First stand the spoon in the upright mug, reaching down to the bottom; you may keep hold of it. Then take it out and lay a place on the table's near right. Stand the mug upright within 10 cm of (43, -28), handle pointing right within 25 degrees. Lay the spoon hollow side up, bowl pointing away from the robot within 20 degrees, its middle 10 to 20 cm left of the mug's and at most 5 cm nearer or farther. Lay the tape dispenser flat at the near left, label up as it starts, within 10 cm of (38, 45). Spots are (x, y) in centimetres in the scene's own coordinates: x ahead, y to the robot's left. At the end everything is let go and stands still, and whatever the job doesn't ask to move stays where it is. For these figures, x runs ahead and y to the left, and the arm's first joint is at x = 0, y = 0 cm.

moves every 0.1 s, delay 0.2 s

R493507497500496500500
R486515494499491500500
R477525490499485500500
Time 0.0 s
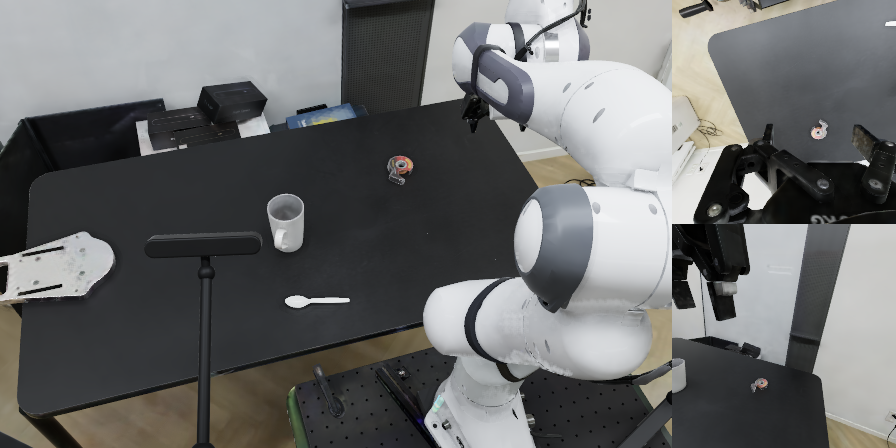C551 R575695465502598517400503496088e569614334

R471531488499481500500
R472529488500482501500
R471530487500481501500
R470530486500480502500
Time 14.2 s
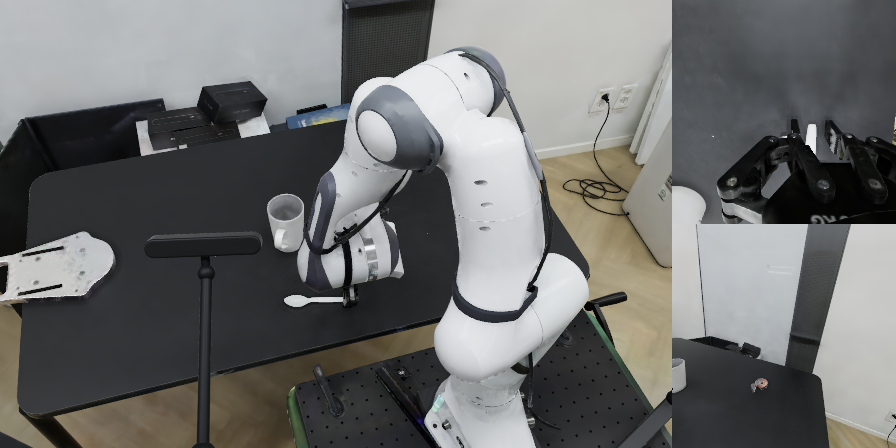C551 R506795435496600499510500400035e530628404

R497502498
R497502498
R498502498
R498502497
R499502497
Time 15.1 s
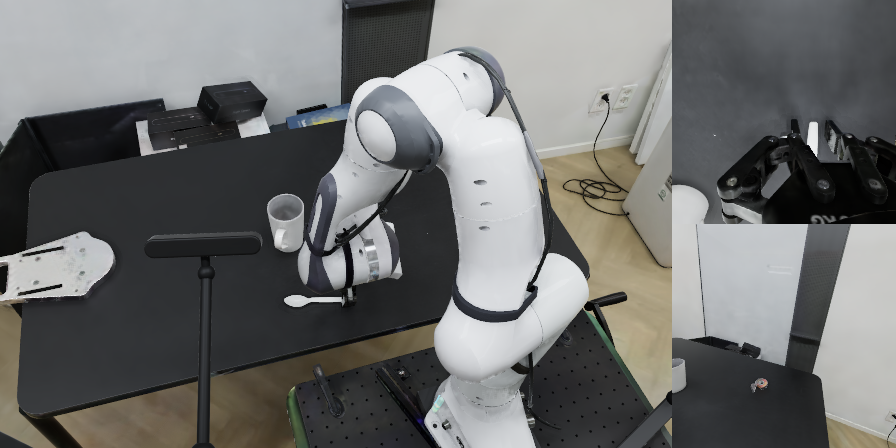C551 R505795436496600500508501400035e530628404

R500501496
R501501494
R501501494
R501502494
R501501495499499499466
R501501495499499499466
R501502495499499499467
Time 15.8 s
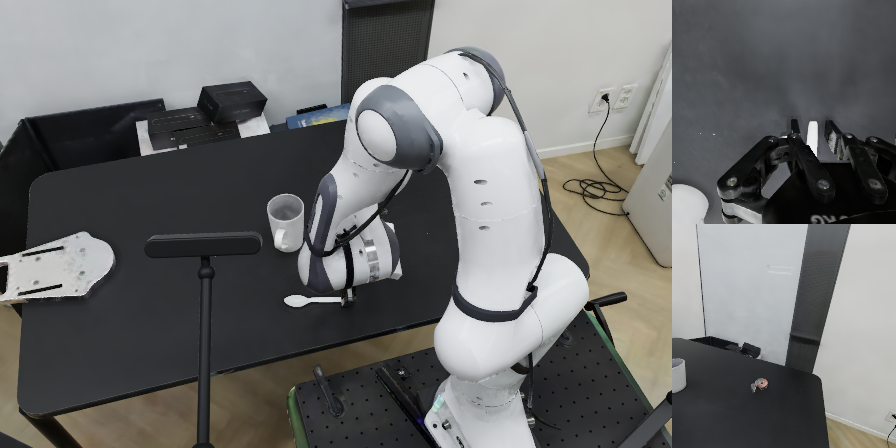C551 R505795435496600500508501400033e530628404

R502500496499500499477
R500500500500500500486
R500500500500500500490
R500500500500500500490
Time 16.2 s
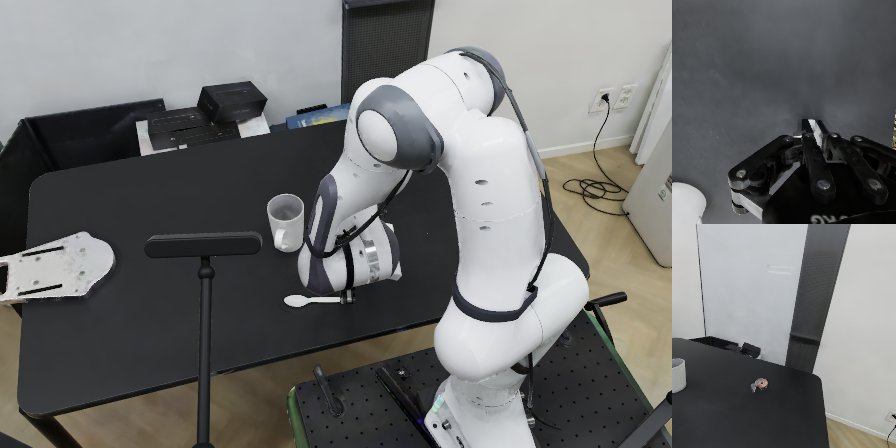C551 R504795435496600500508501400010e530628404

R500500500500500500490
R500487501500502499490
R499474501500503498490
R498466502500506496490
R496457502500509495490
R494453501500511494490
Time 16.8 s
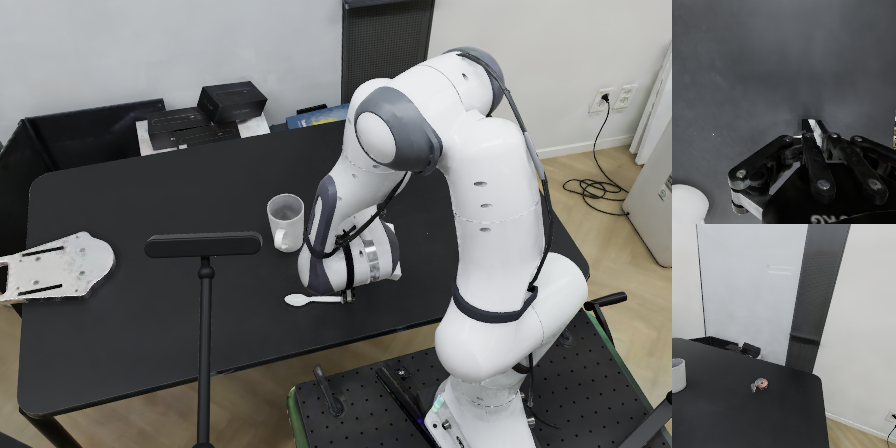C551 R505793436498600501506501400010e529627400

R493451499499511495490
R493444498498516493490
R494437499497520491490
R493430500496523489490
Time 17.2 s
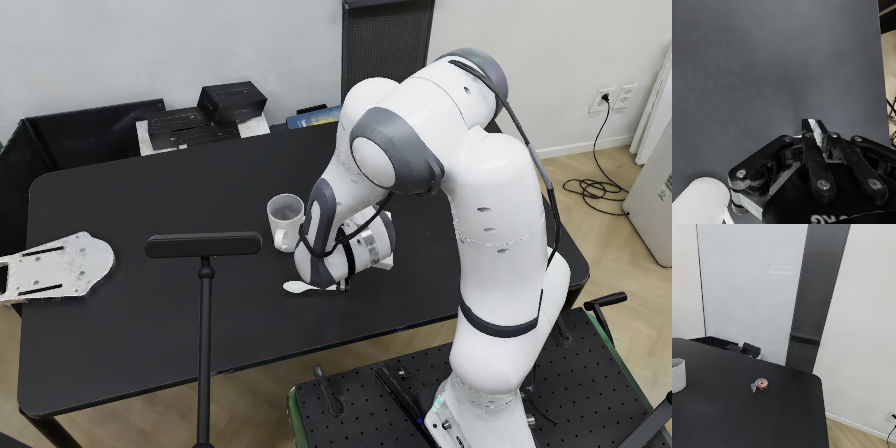C551 R504784438506600502495502400010e530621388

R492426500495525489490
R491427500494525489490
R492429500494525489490
R492436502493525488490
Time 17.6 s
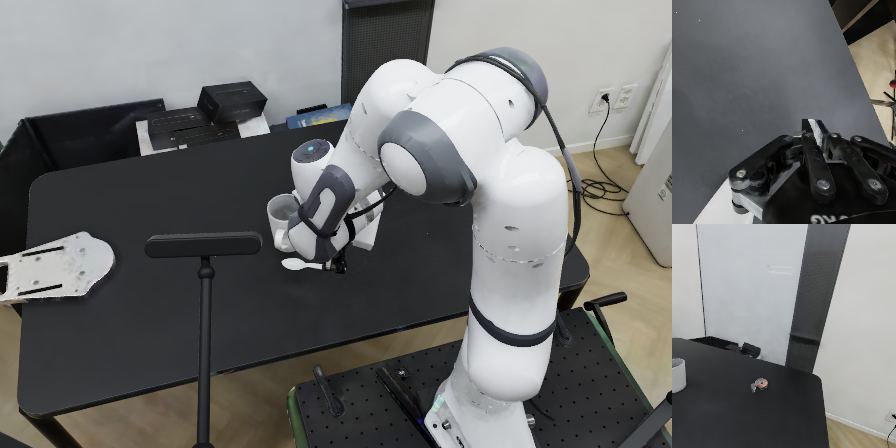C551 R502767440519598497472502404010e537615381

R491442503492525488490
R489450505491524488490
R486456505490525488490
R483463507488525489490
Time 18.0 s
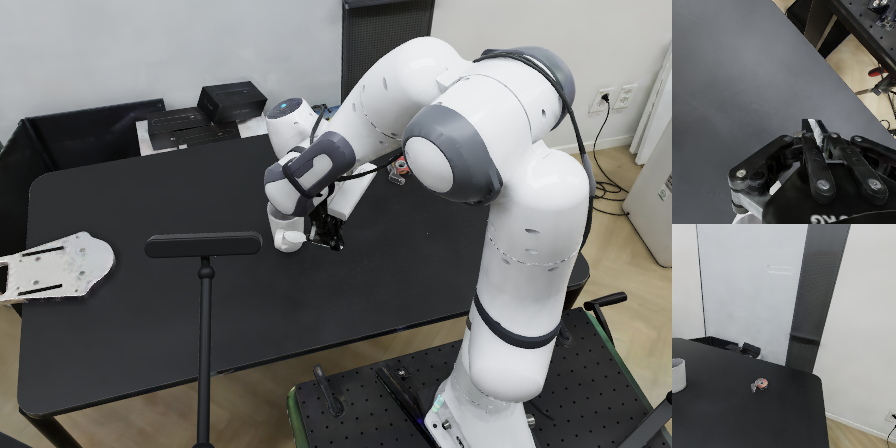C551 R500750442529595486450503414010e541614380

R482468509487525489490
R480472512486524489490
R478474513485524490490
R476476513484524491490
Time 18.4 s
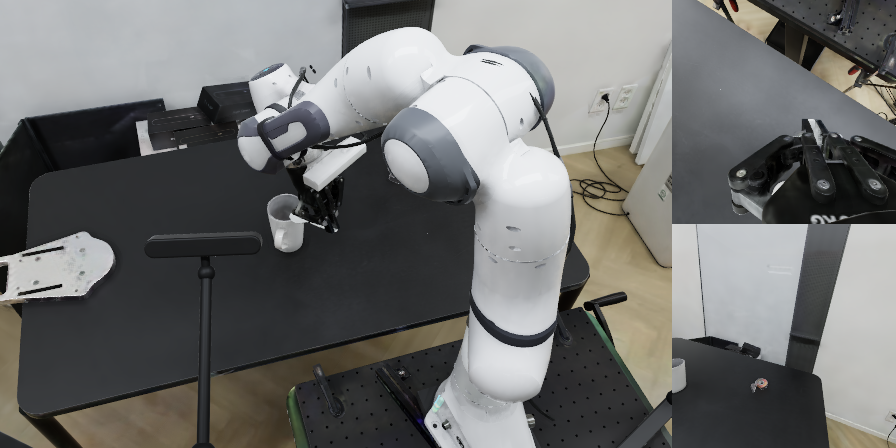C551 R497740446535588467428502431010e533618384

R474476514484524492490
R473477514483524493490
R472477514483524494490
R470477515483523495490
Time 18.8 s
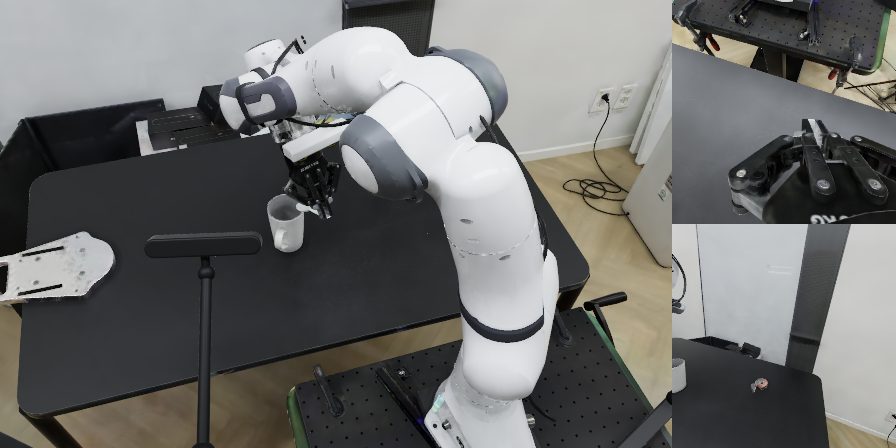C551 R494736450532579448413502450010e523627393

R469478515482523496490
R467478516482523497490
R466478516482522498490
R466479517482522500490
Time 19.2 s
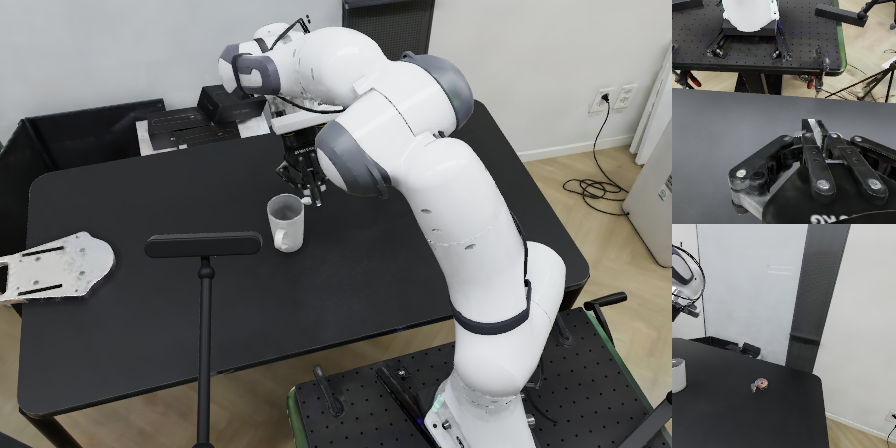C551 R489733454523569432404503471010e518637403

R466478517482522501490
R467478517481522502490
R468477517481521503490
R468477518482521504490
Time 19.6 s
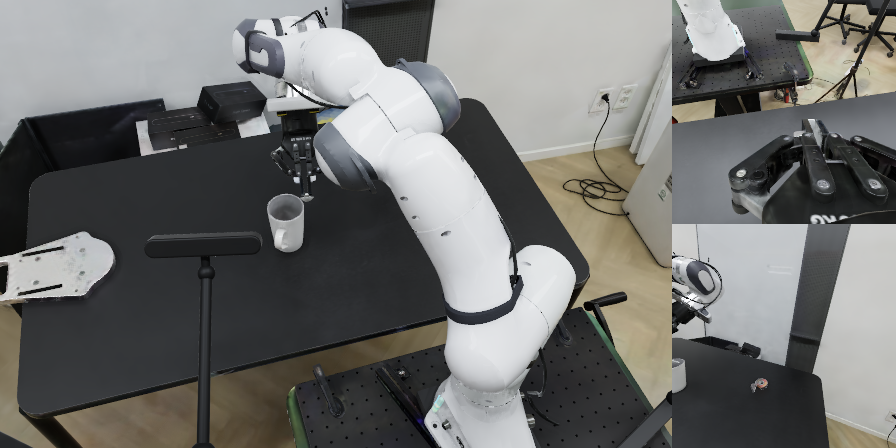C551 R483731459506557418400503495010e519649416

R469477518483519505490
R475478512487513505490
R477477510489511506490
R477477507490510506490
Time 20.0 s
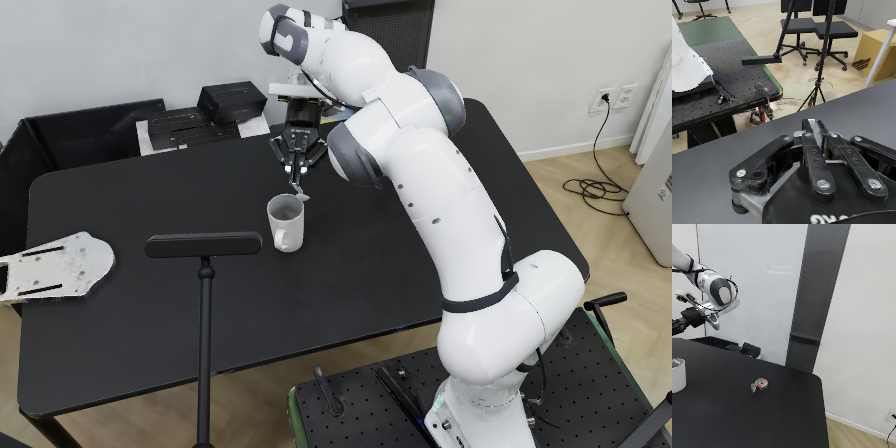C551 R477731466484542411402503519010e524659426

R476476506490509506490
R479476505491508506490
R482476504492507506490
R483476504493507507490
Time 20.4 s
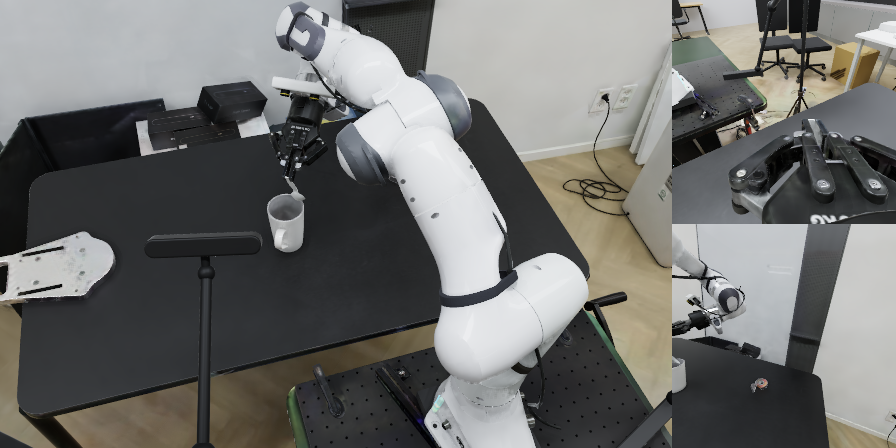C551 R474730468474536410404503529010e526663429

R483476504493507507490
R483476504493507507490
R485477503494505506490
R487478501496503506490
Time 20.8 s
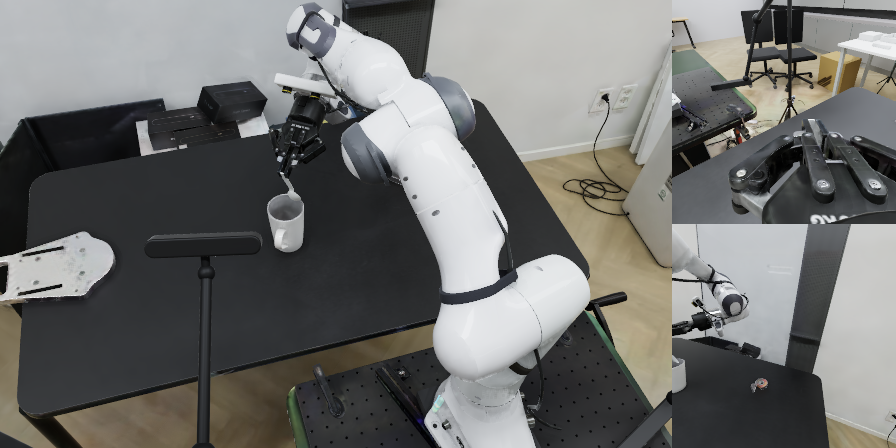C551 R472729470466531411407503536010e528665431

R489479499498501505490
R489479498498500505490
R489478497499500505490
R489479497499500505490
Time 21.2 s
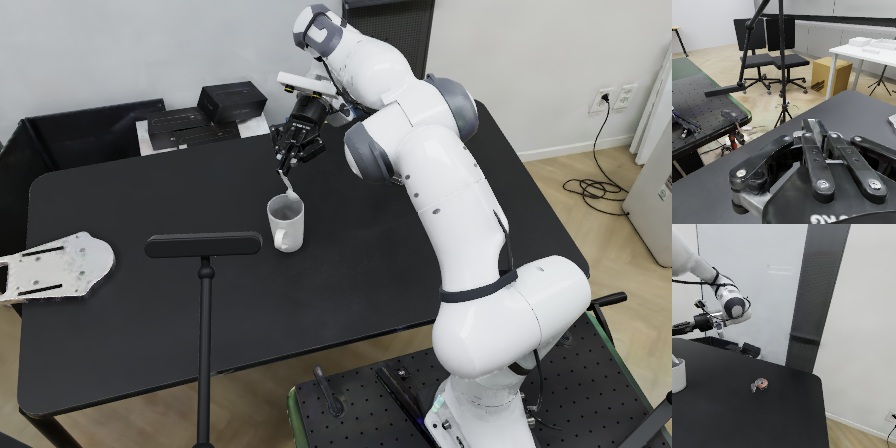C551 R471729471464528411408503539010e529665432

R492481497499499504490
R495485497
R497490498
R499494498
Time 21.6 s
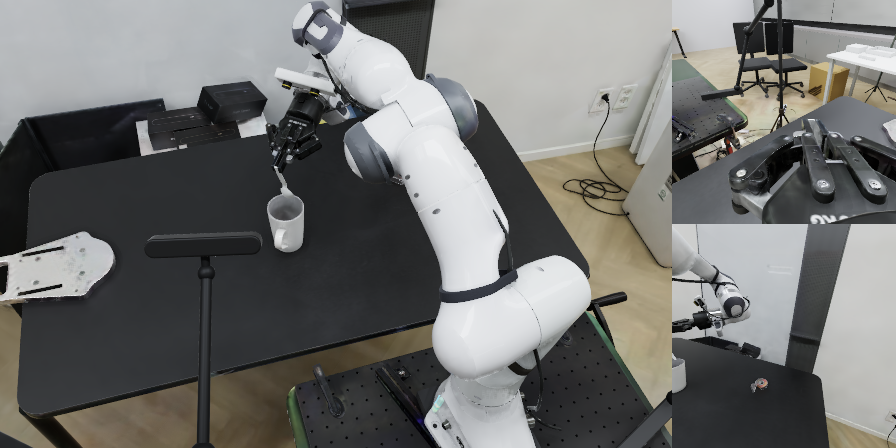C551 R469725471463526411408500539010e529665432

R500498499
hold
hold
R501502499
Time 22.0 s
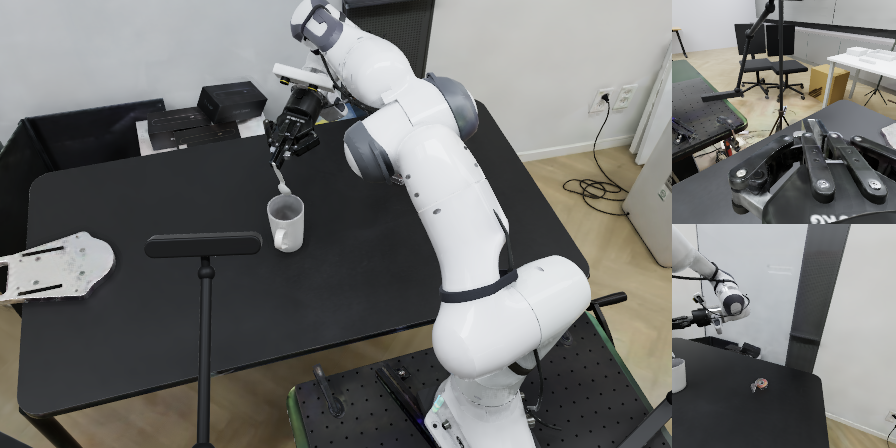C551 R468724471463526411408499538010e529665432

R501502499
R501502499
hold
hold
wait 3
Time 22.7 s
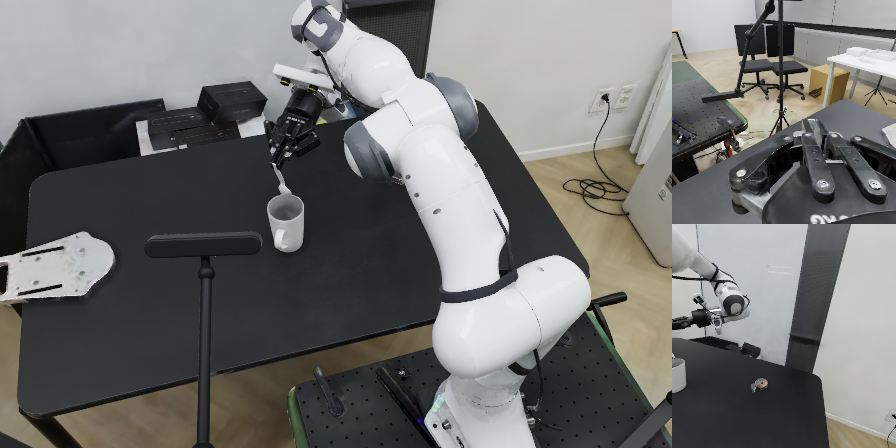C551 R468724470463525411408500539010e529665432

hold
R500511500
R500523500
R500538501
R500550502
R500557502
R501560502
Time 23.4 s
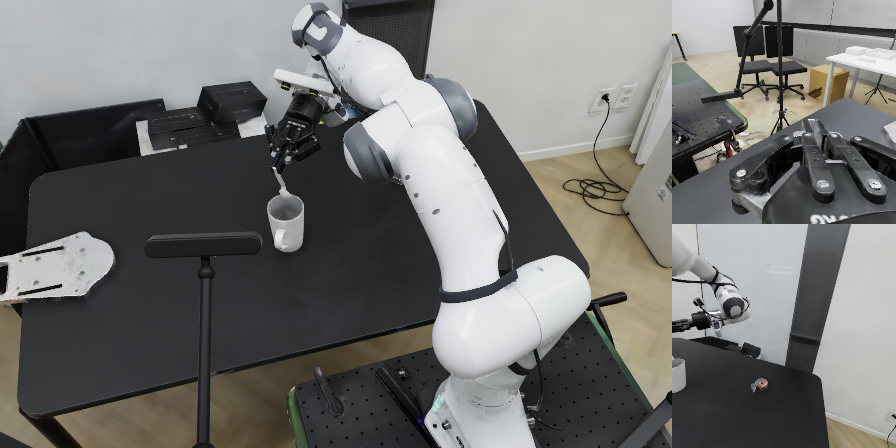C551 R468729470462525411408502540010e529667432

R502559503502498502490
R502555505503498502490
R503543507503498502490
R503537508504498502490
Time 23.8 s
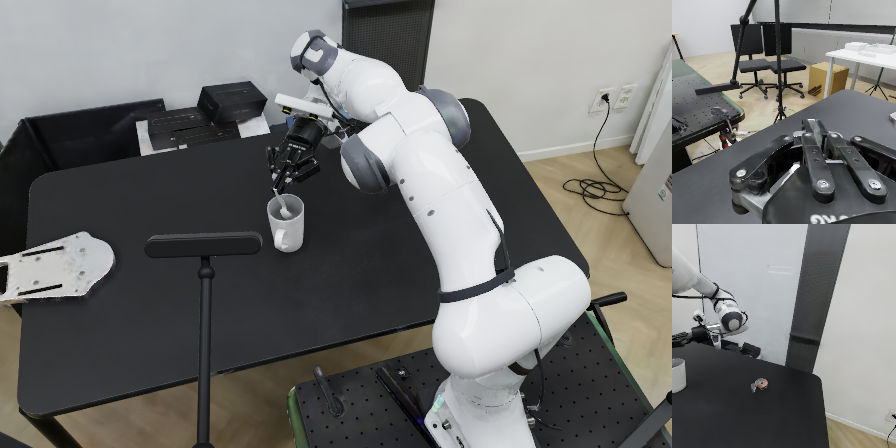C551 R468745468461523411409502540010e528674433

R503532508504497502490
R502530508504497502490
R502528508504497502490
R502526507504498502490
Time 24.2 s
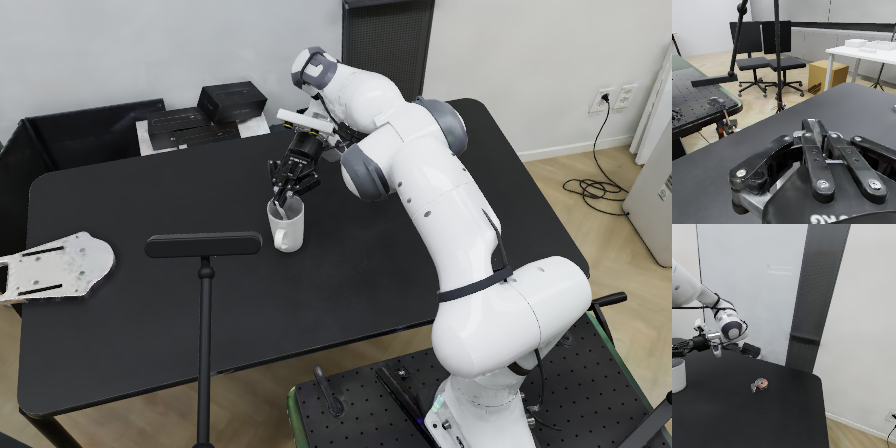C551 R468753469461523411409502540010e528680435

R503522507504498501490
R503520507503498501490
R503519507503498502490
R503519507503498502490
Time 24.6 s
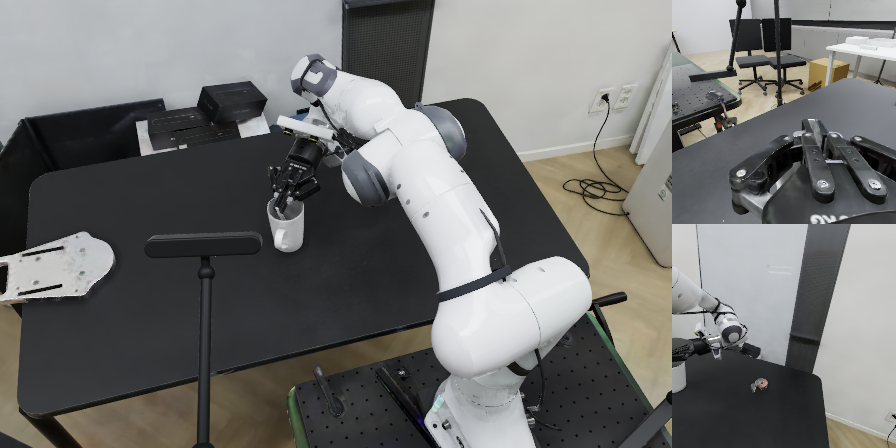C551 R468757469461524411409502540010e528683435

R503519506503498502490
R503518506503498501490
R502515506503498501490
R502513506503498501490
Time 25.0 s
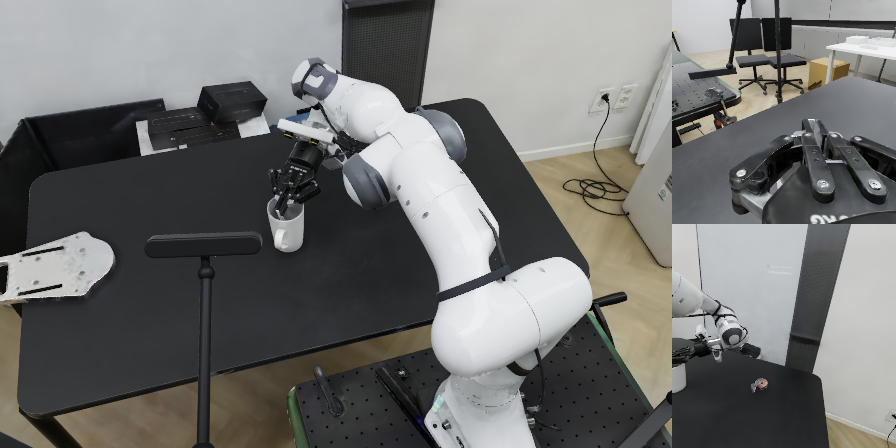C551 R468760469461524411409502540010e529686436

R502511506503498501490
R503510505503498501490
R503510505503498501490
R503510505503498501490
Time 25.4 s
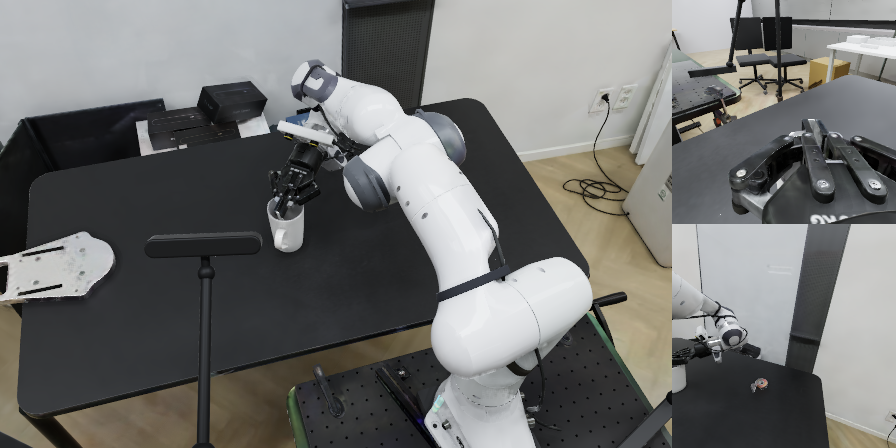C551 R468760469462524411408502540010e529687436

R502509505503498501490
R502509504503499501490
R502508503
R502508501
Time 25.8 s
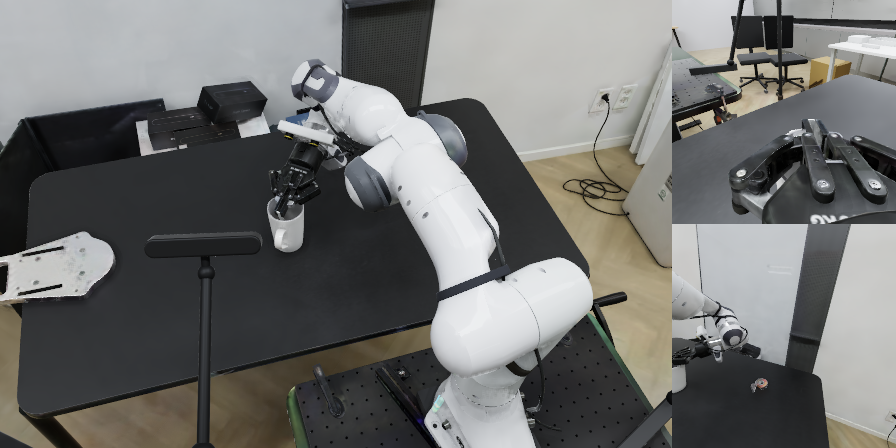C551 R468761470462525411408500539010e530688436

R502508500
R501507500
R502507500
R502507500
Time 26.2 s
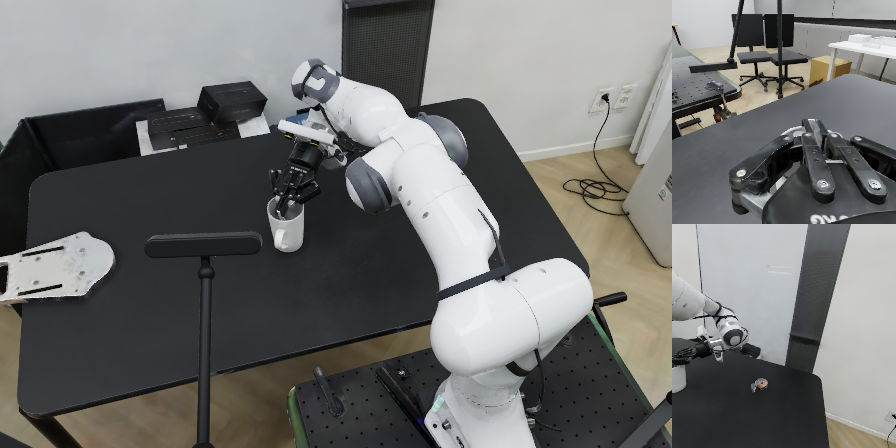C551 R468761470462525411408500539010e530688436

R502506500
R502506500
R502506500
R502506500
R502506500
R502506500
R502506500
R502493500
R502480500
R502457500
R501435500
R500414498
R501424494
R501419490496501499490
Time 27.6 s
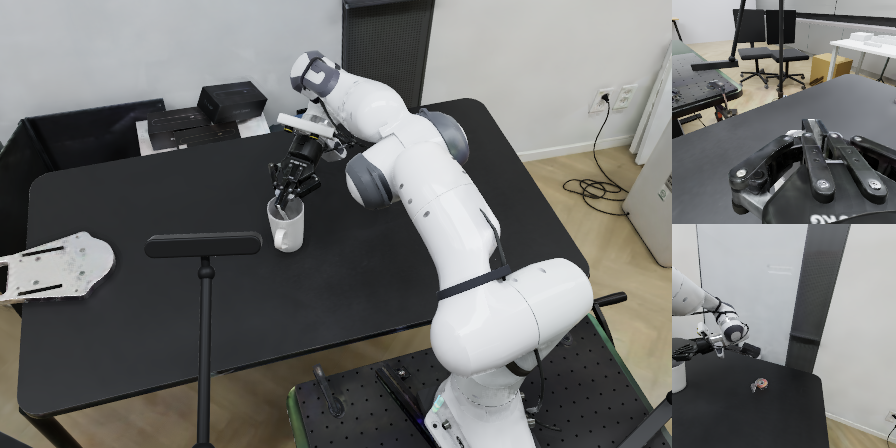C551 R468753473463528411407498537010e530684436

R501417487495501499490
R500411485494501499490
R500429485495502499490
R514442485499500497490
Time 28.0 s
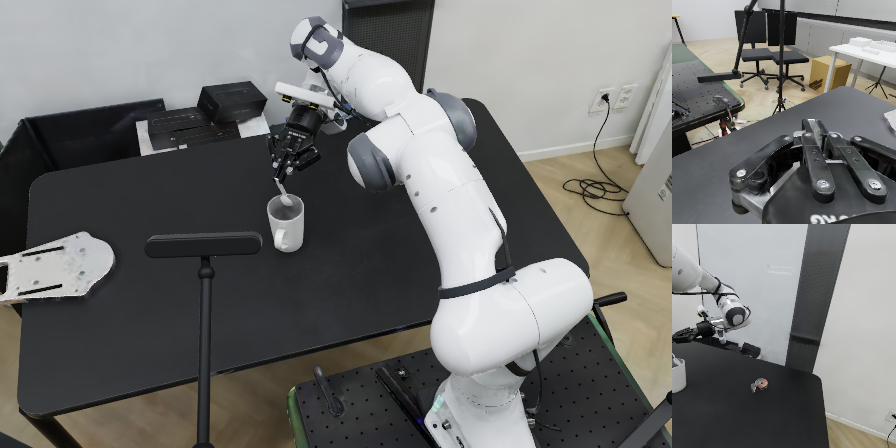C551 R468734474464529411407497537010e531673435

R529455484503497496490
R532464483504496496490
R538475483507495497490
R543485482509494497490
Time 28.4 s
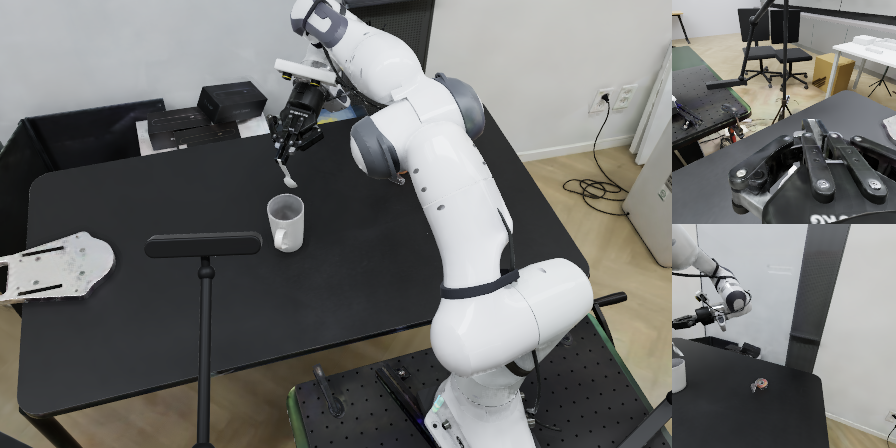C551 R473723474468535412406499534010e532663432

R546495481511493497490
R546500481512493497490
R545501480513493498490
R545501479514493498490
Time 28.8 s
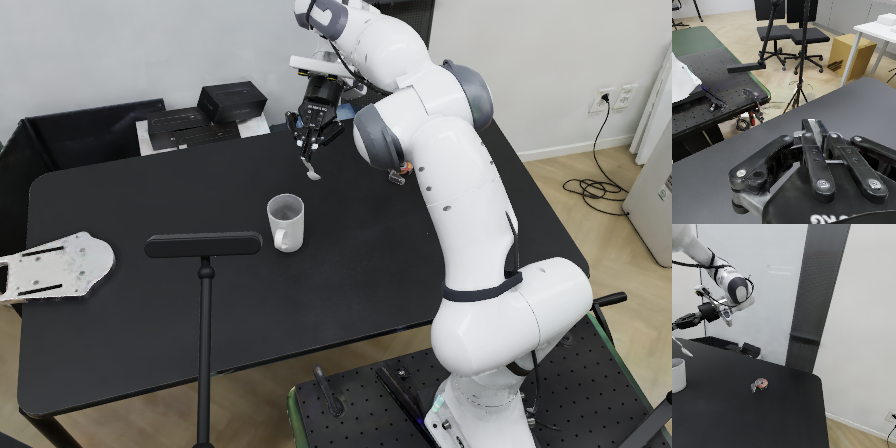C551 R487724474477547415403501526010e533654428

R546501478514493499490
R547501476514493500490
R547501475514493501490
R546503474514493501490
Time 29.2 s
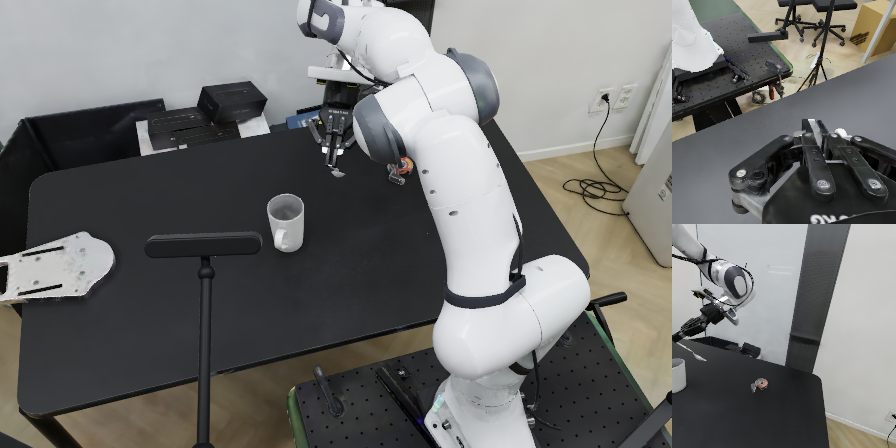C551 R501729475488562422402503517010e533645422

R546505472514492502490
R544506471514492502490
R543509470514492503490
R542511469514492504490
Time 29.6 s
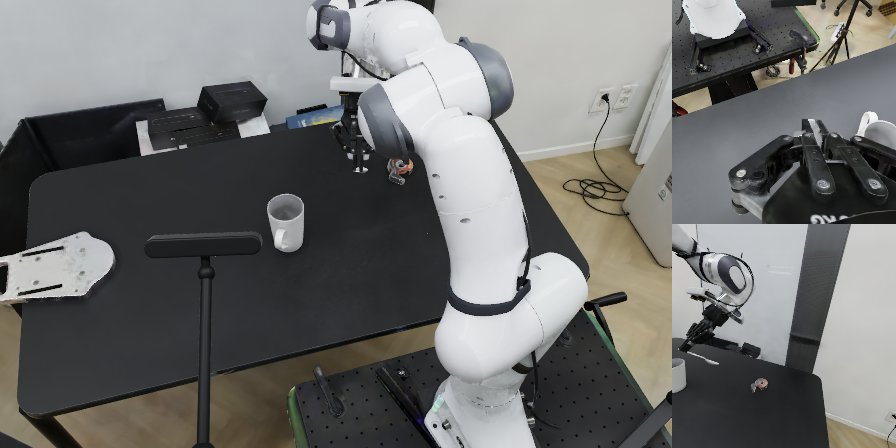C551 R515734476497574433400503508010e535636415

R541512469514492504490
R540515468514492504490
R538518468514492505490
R536520467514492505490
